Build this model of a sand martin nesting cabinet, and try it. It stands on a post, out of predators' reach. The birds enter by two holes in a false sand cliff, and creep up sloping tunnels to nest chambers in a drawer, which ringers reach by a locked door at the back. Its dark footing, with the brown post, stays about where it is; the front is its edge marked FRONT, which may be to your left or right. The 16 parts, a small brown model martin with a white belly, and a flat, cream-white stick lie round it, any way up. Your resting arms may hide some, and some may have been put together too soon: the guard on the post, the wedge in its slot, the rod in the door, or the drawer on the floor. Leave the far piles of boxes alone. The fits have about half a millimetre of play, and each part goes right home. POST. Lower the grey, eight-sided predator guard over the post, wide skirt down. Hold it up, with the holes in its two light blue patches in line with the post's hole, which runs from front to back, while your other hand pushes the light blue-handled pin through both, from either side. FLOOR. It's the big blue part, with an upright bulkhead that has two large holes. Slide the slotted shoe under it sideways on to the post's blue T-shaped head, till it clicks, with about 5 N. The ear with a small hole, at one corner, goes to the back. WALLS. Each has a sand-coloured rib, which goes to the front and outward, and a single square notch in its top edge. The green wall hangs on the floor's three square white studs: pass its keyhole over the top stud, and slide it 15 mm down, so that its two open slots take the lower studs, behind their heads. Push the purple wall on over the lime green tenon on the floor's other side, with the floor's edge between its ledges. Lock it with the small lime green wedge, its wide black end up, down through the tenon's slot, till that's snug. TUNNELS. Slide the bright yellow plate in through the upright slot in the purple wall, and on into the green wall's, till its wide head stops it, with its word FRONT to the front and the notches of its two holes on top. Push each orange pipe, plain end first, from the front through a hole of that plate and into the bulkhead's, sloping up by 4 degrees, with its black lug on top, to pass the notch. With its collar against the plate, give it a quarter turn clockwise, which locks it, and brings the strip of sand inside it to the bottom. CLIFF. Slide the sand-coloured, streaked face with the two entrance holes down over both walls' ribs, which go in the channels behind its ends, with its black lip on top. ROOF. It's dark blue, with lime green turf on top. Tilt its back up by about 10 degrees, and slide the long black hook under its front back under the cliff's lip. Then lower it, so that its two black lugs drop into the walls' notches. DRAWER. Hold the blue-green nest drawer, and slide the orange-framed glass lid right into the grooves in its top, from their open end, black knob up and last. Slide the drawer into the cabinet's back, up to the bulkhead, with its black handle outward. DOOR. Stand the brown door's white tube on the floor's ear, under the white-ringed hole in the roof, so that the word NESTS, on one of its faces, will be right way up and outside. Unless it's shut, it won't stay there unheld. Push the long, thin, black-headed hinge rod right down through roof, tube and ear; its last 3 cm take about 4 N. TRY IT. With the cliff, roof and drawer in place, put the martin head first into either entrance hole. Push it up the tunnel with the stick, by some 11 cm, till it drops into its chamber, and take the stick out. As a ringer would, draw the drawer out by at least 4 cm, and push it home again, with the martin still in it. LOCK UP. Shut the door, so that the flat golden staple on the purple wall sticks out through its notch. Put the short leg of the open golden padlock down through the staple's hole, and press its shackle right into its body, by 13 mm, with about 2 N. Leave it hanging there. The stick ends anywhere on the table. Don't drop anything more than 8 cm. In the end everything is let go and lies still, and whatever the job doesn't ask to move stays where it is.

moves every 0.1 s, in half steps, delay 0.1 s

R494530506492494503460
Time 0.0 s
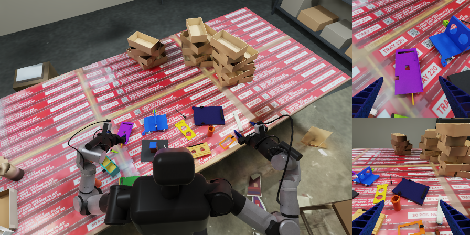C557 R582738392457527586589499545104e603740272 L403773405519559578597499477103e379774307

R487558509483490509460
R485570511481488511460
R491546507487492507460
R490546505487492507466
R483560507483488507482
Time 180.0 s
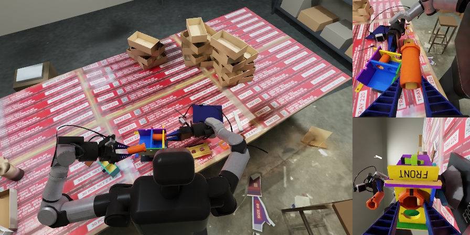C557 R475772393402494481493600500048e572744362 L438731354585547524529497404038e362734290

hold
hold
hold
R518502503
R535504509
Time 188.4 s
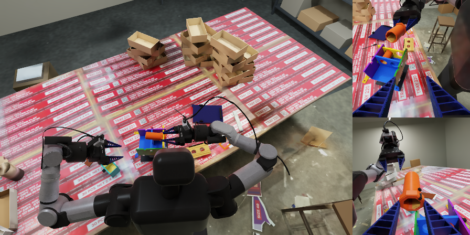C557 R475734376401492493492515599044e598729341 L429726351585547524529497404057e362734289

R559502512524512502490
R566510509530512500490 Le501492490
R544510507518508499490 Le501492490
R536522505518506497490
R544534503532508494490
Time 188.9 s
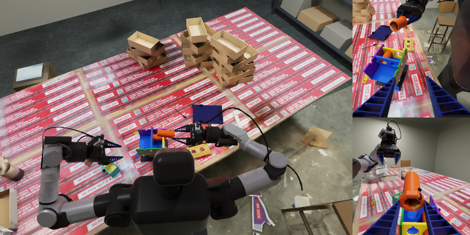C557 R489735378400492501501493600044e605726329 L429725351585547524528497404057e362733288

R546550507535510492490
R538556507533508492490
R532564506531508492490
R528568506533508490490
R516544503519506493490
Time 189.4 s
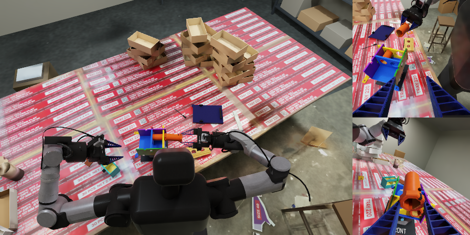C557 R498749380400497506507460591044e607726323 L429726352585547524529497404057e362733288

R514544505517506493490
R514558503527506492490
R512554503519504493490
R510550501517504493490
R510550501519504491490
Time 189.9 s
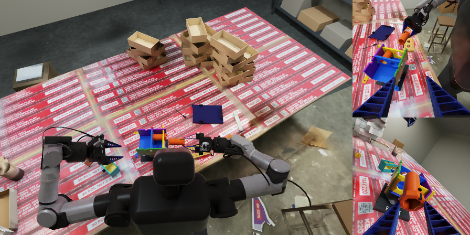C557 R502762380401503511507442581044e608730320 L429726351585547524529497404057e362733288

R510548499515504491490
R508538501513504493490
R504520500506502496490
R492510501 Le501492490
R482508501504500498490 Le501492490
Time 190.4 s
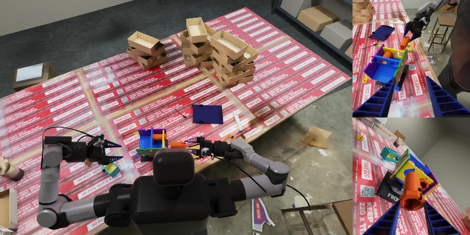C557 R503771380401507513505433574044e608734319 L429725351585547524528497404057e362733288

R482508499
R484504497504500500490
R488504499
R488504497
R488504499502500498490
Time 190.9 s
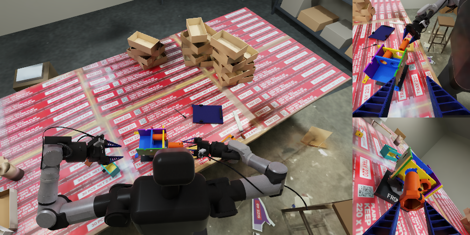C557 R500773380401507514505431572044e607737320 L429726351585547524529497404057e362732287

R488502499
R488502497
R492502497
hold
hold
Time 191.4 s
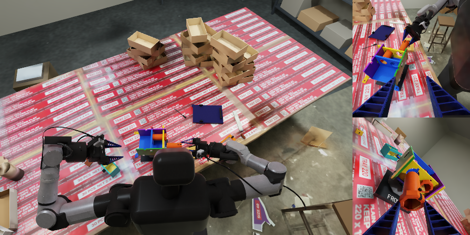C557 R498774380401508514505430571044e607738321 L429726351585547524529497404057e362732287

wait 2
R496498500
R492498501
R488498501502498500490
R488500503
R490500503
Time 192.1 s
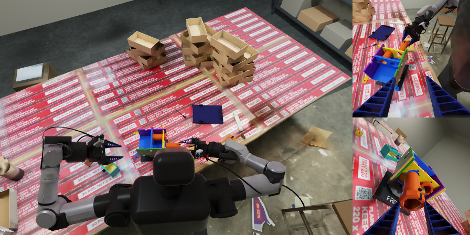C557 R496773380401508513504430571044e607739322 L429726351585547524529497404057e362732287

R492500503
R490498501
R488498499
R488500499
R488500499
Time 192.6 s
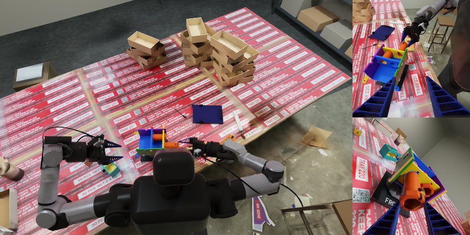C557 R493773381401508514504429571044e606740323 L429726351585547524529497404058e362732287

R488498499
R492498499
R494498500
R490498499
R488498499
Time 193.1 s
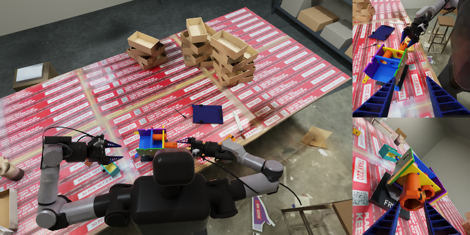C557 R491773381401508514504430571044e605741324 L429726351585547524529497404058e362732287

R492500499
R492500499
R490498499
R488498499
R492498499
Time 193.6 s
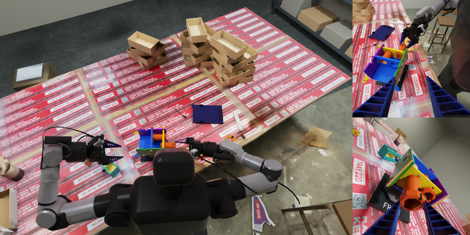C557 R488773381401508514504430571044e605742325 L429726351585547524529497404058e362732287

R494498500
R492498499
R488498499
R492500499
R492500499
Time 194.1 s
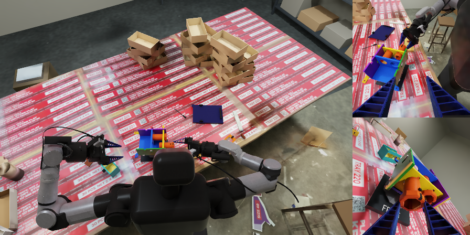C557 R486773380401508514504430571044e604743327 L429726351585547524529497404058e362732287

R490498499
R488498499
R492498499
R492498499
R490498499
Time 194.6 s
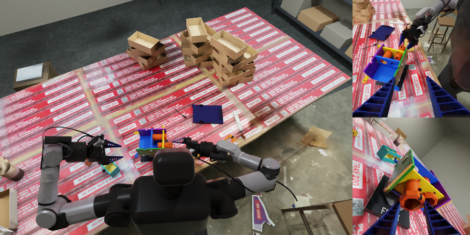C557 R484773380401508514504430571044e603744328 L429726351585547524529497404058e362732287

R488498499
R494500500
R494500500
R490498499
R488498499
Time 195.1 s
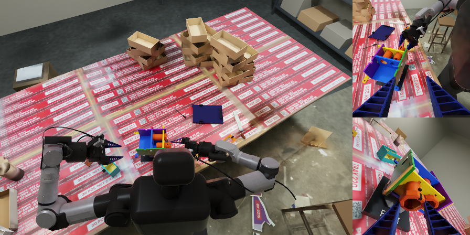C557 R482773380401508514504430571044e603744329 L429726351585547524529497404058e362732287

R492498499
R492498499
R490498499
R488498499
R492500499
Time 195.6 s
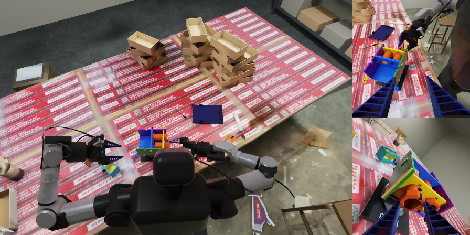C557 R480772380401508514504430571044e602745330 L429726351585547524529497404058e362732287

R494500500
R494498500
R492498499
R490500499
R490500499
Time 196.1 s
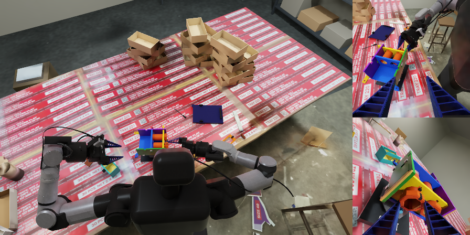C557 R478772380401508514504430571044e601746332 L429726351585547524529497404058e362732287

R492498499
R492498499
R492498499
R494498500
R494498500
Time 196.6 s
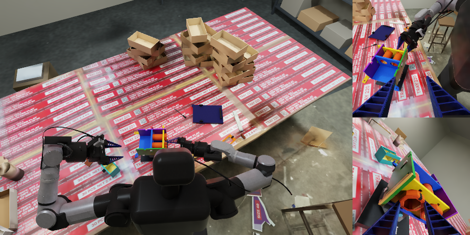C557 R476772380401508514504430571044e600746333 L429726351585547524529497404058e362732287

R492498499
R492500499
R494500498
R500500500
hold
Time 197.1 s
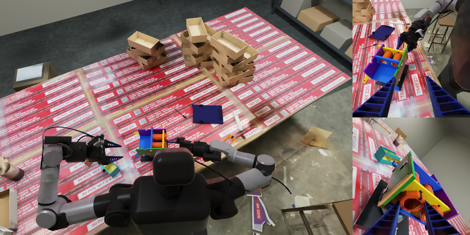C557 R475772381401508514504429571044e600746334 L429726351585547524529497404058e362732287

R502500500
hold
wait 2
R500500500484498499490
R498500498468498500490
R500500498464498499490
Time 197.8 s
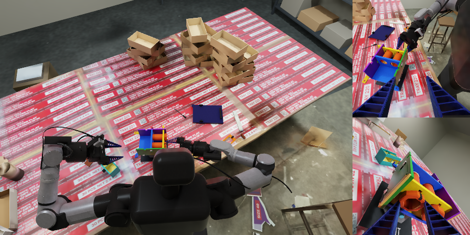C557 R475772380401509512504436577044e600745335 L429726351585547524529497404058e362732287

R500500498462496499490
R500500498462496499490
R500500500464496499490
R500500500464496499490
R500500500462496499490
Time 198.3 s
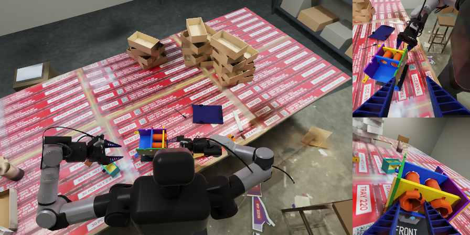C557 R475772380401513505501470595044e598737340 L429726351585547524529497404058e362732287

R500500500462498499490
R500500500462498499490
R500498500462496499490
R500500500464496499490
R498500502464496499490
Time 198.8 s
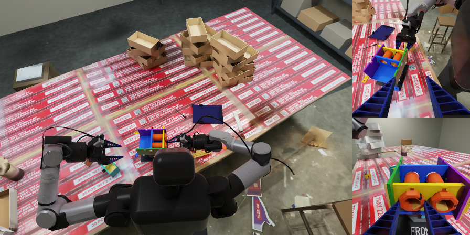C557 R475772380401513498499502600044e595733345 L429726351585547524529497404058e362732287

R498500500462498499490
R500500500462498499490
R500500500462496499490
R500500502462496499490
R500500502464498499490
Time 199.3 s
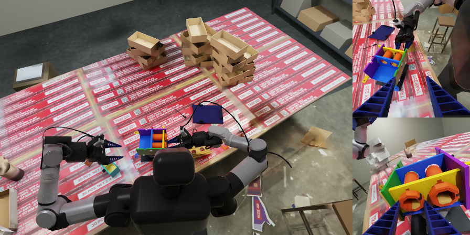C557 R475772380401512491496538593044e592732349 L429726351585547524529497404058e362732287

R500500500464498499490
R500500500462496499490
R500500500462496501490
R500500502462498501490
R500500500478498500490
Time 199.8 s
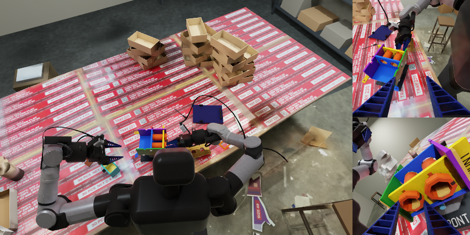C557 R475772380401508485494567574044e588732353 L429726351585547524529497404058e362732287

hold
hold
hold
hold
R498500500500500500514
R498500500500500500510
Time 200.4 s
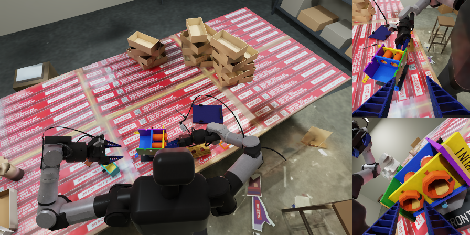C557 R475772380402507484494572570044e587733354 L429726351585547524529497404058e362732287

R500500500500500500508
hold
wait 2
R518498505
R536498507
R557500512504500494540
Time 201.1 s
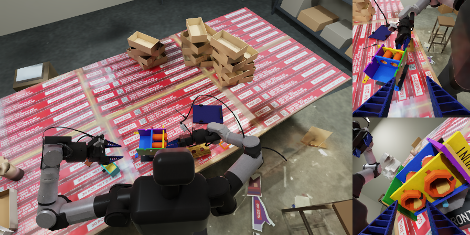C557 R478771380402506483493572569053e587732353 L429726351585547524529497404058e362732287

R569506511507496490540
R549502509507498492533
R536510507513492485514
R536516501520484477505
R540514507524486474500
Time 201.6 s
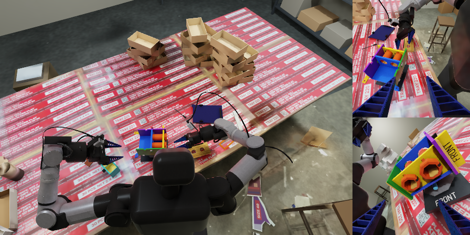C557 R489774381404518478496566575099e590727351 L429726351585547524529497404058e362732287

R540516505524486474500
R540514503524484476500
R540514505524484474500
R540514505524484474500
R538514503524484474500
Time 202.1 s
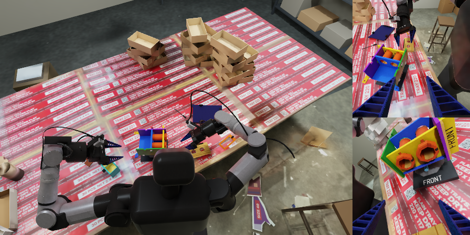C557 R499778382415546472498549587100e589719351 L429726351585547524529497404058e362732287

R540516503524484474500
R538514501524482476500
R540514501524484476500
R540516501524484474500
R538516501522484473500
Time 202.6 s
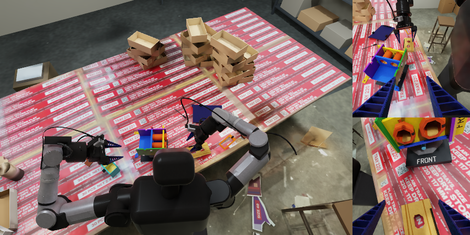C557 R510783383434570474493530595100e588711349 L429726351585547524529497404058e362732287

R536514501522484473500
R538514501524484474500
R538514501524482476500
R534514500522484477500
R530512500518488479500
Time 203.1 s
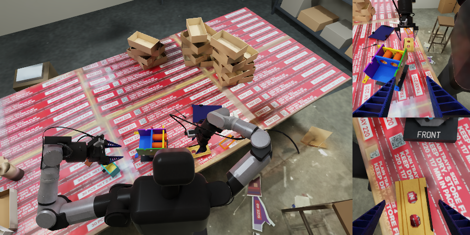C557 R519787384456588482484512598100e588705347 L429726351585547524529497404058e362732287

R524508500513490485500
R514504501507494492500
R512504501507496492500
R514506501509494491500
R512504499509494493500e506506496
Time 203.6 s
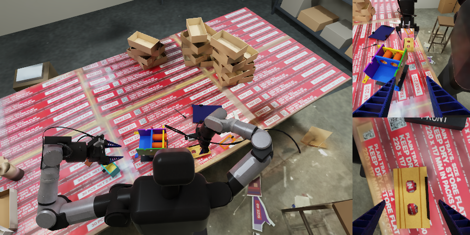C557 R524789384468594488477504597100e588703346 L429726351585547524529497404058e362732287

R512504501507496492500e508508497
R512506499505496492500
R512506499507496492500
R510504499506496494500
R506500498
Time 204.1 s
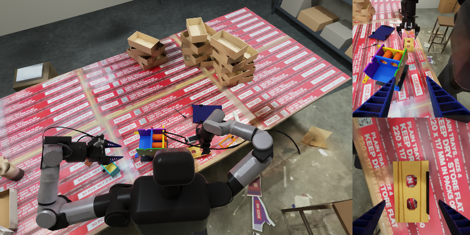C557 R527791384475597493474500596100e588704346 L429726351585547524529497404058e362732287

R504500500
hold
hold
hold
hold
hold
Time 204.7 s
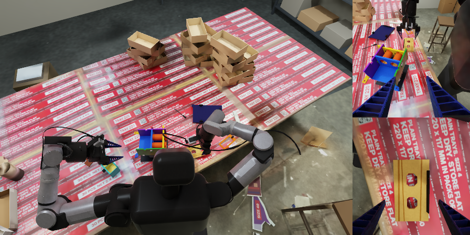C557 R527790384475597494473499596100e589704345 L429726351585547524529497404058e362732287

hold
R500518498
R498532498
R498528496
R496522496
R498522498
R498522496
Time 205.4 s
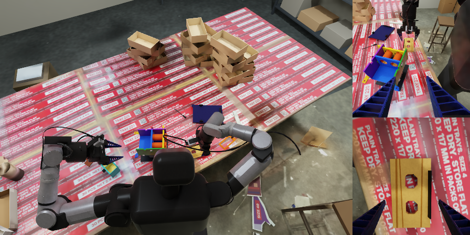C557 R527796384475597495473498596100e588705346 L429726351585547524529497404058e362732287

R498514498
R496510498
R496510498
R498512498
R498512498e499514508
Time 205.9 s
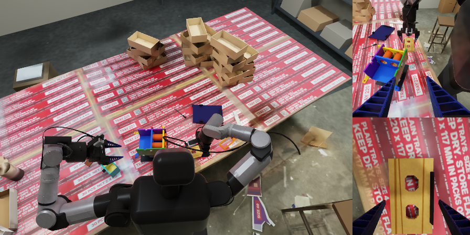C557 R527799384475597495473499596100e588706347 L429726351585547524529497404058e362732287

R498512498e499516508
R496512498
R496506498498500498460
R498502498498500500460
R500500500500498500460
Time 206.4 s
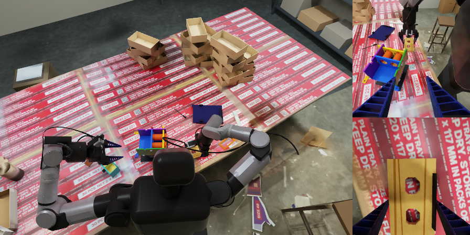C557 R526802384476597494473499596084e588708348 L429726351585547524529497404058e362732287

R500500500500500500460
R500500500500500500460
R500500500500500500460
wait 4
R498470500
R498440502500498502490
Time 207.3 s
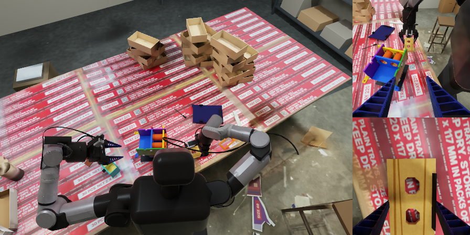C557 R526801383476597493473500596082e589708348 L429726351585547524529497404058e362732287

R483428507509492511490
R475434508517486519490
R466448502518482525490
R466458504520482525490
R466466502518480525490
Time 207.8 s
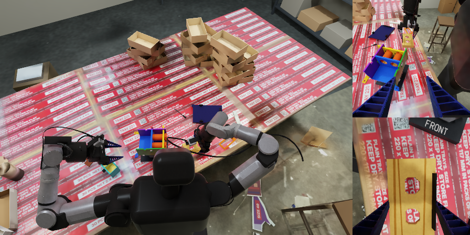C557 R521786385462593501464485592082e593705340 L429726351585547524529497404058e362732287

R464468501518480527490
R466468502520482527490
R468468502520482525490
R466468502518480525490
R466468502518480527490
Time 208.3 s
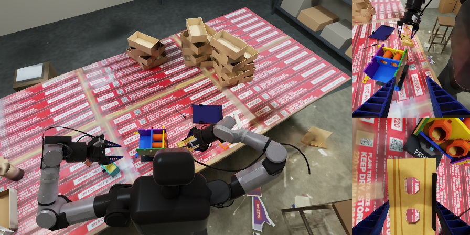C557 R512777385440580507454458579082e599706332 L429726351585547524529497404058e362732287

R468468504518482527490
R468470504518482525490
R468468504518482525490
R470468506518484527490
R472468506518484527490
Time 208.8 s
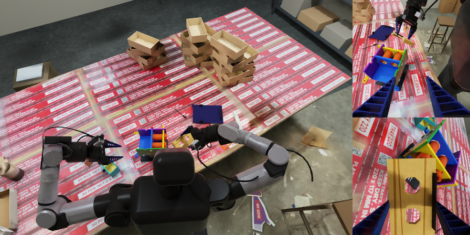C557 R502768386421561507454434560082e601709330 L429726351585547524529497404058e362732287

R472470506518482525490
R468468506518482525490
R466468506518482525490
R468470504518480525490
R468470504518480527490e496548528
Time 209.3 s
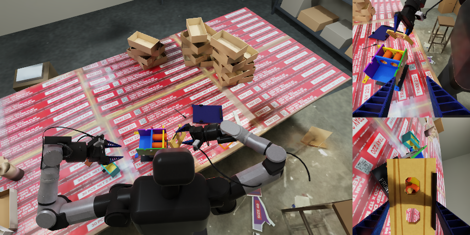C557 R494760386408540501463415538082e601714333 L429726351585547524529497404058e362732287

R468468504516482527490e492552530
R468466504516482527490
R468466504518480527490
R468468504518480527490
R468466506518482527490
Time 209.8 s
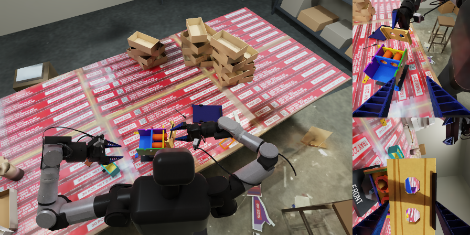C557 R485751387402518487481403516082e598726341 L429726351585547524529497404058e362732287

R468466506518482527490
R478484504513486519490
R490502505505494510490
R494508504504496506490
R492506499504496504490
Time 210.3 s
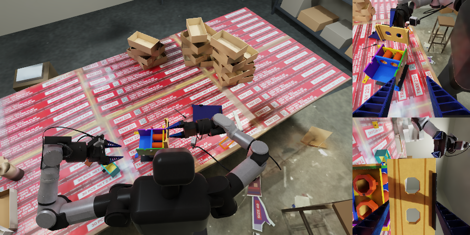C557 R480748387403503477496400503082e591736349 L429726351585547524529497404058e362732287

R492506499504496504490
R494508500504496506490
R496506502
hold
hold
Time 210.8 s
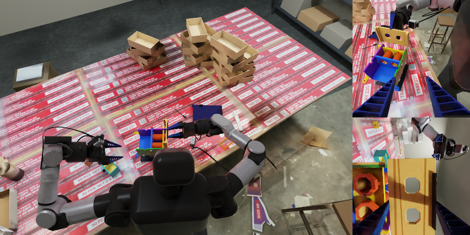C557 R479749387403500475499400500082e589740350 L429726351585547524529497404058e362732287

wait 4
R500502500500498502490
R500508500
R500510500500498502490
R500510498
R500510500
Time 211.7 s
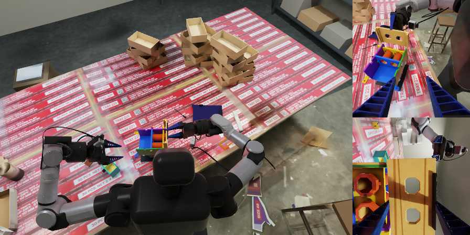C557 R478750387404499473501400500082e588741351 L429726351585547524529497404058e362732287

R500512500
R500512500
R500510500
R500510498
R500512498
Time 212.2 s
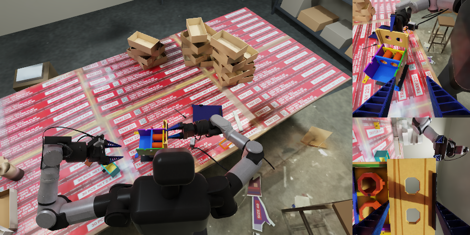C557 R478752387404499473501400500082e588742351 L429726351585547524529497404058e362732287

R500514498
R500516498
R500512498
R500510500
R500512500
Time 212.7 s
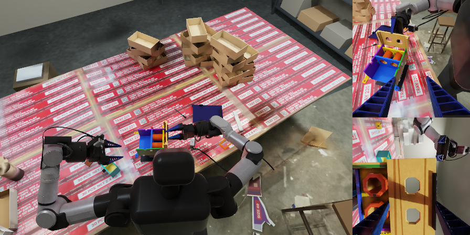C557 R478755387404499473501400500082e587743351 L429726351585547524529497404058e362732287

R500516498
R500512498
R500512498
R500512498
R500514498
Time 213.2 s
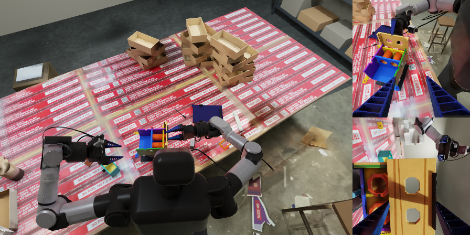C557 R478757387404499473501400500082e587744351 L429726351585547524529497404058e362732287

R500512498
R500512498
R500512498
R500514498
R500512498
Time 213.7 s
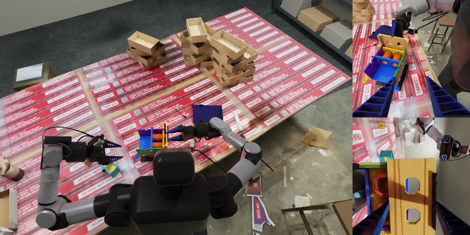C557 R478759387404499473501400500082e586746351 L429726351585547524529497404058e362732287

R500512498
R500514498
R500514498
R500512498
R500512498
